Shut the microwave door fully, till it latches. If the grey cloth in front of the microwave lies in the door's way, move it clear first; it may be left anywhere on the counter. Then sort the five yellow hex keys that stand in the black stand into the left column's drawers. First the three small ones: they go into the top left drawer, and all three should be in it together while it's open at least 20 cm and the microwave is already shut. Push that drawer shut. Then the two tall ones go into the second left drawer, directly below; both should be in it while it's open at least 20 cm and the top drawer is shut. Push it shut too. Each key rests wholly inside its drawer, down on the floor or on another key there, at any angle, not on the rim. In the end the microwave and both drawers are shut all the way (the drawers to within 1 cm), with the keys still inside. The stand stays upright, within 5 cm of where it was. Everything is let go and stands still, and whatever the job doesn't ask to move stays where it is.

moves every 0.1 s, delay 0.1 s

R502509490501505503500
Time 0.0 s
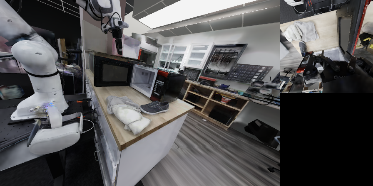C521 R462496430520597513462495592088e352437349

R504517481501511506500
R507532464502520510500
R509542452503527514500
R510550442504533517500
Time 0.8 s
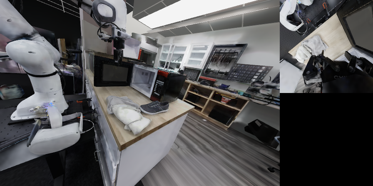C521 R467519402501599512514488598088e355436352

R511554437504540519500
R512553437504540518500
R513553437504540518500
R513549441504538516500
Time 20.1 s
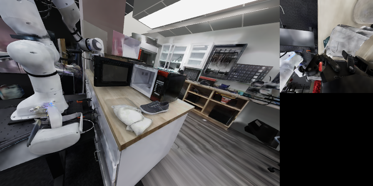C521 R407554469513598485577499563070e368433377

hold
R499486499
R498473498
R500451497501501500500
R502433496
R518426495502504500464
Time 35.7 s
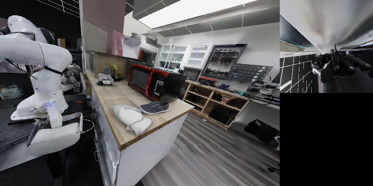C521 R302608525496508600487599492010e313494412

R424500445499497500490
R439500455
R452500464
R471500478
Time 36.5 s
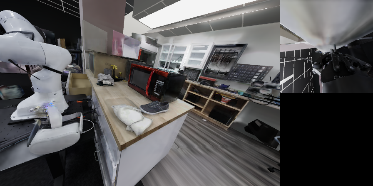C521 R277608507491508599486599491010e308492405

R503500501499503498490
R503500501499503498490
R503500501499503498490
R503500501499503498524
R503500501499503498524
R503500501499503498523
R504500501499503498515
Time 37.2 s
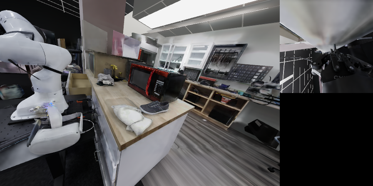C521 R277608507491508599486599491027e308492405

R505500501499503499506
R505499500
R504498500
R502497499
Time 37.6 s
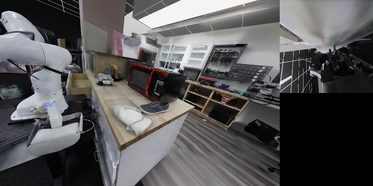C521 R278609508493509599487599490034e309492406

R500496498
R500496498
R500496499
R500496499
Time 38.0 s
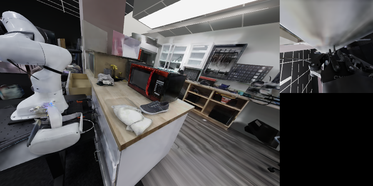C521 R278609508494509599487599490034e309492406

R508497487
R516498475
R524494459499501501500
R528489448499501502500
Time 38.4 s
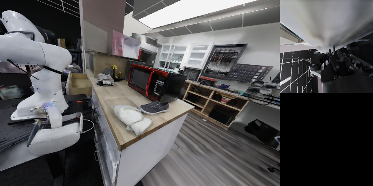C521 R281609504495510599488599489034e310489405

R524472442495505507500
R519456440491509512500
R525438445487514518528
R534427451484517523528
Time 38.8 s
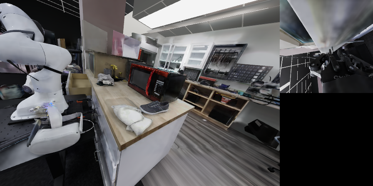C521 R286603489503517599480597484037e314476400

R550423460482519527525e578398475
R563423466481520529516e594401472
R574426475481521530507
R580429480482522530500
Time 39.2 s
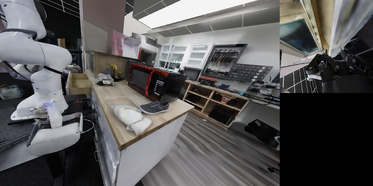C521 R298582480515536592453584475062e333452393

R582432489484521528500
R582436496485520526500
R581441505486517522500
R579444512486516519500
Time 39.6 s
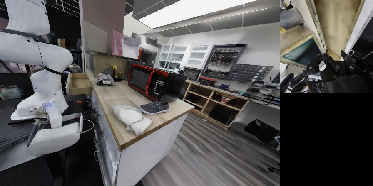C521 R321563481522555581428565476061e360436382

R577448518487514516500
R574451522488513514500
R568456525489511512500
R564461527490510511500
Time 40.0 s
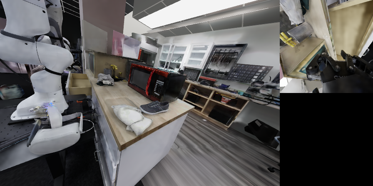C521 R344547489525568569416551481061e378432371

R558466529491509509500
R555469533491508508500e509501495
R553471535491507507500e503500503
R553472538492507506500
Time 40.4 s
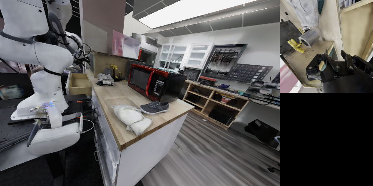C521 R362536497525576560410541485061e385432365

R554473540492507505500
R555474543492507504500
R558477545491507504500
R559480547490508503500
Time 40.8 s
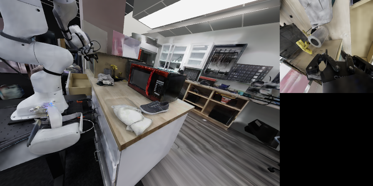C521 R378525508522582553406533488061e386432367

R558483548489508502500
R555485549489508502500
R554488550488507502500
R555490551488507502500
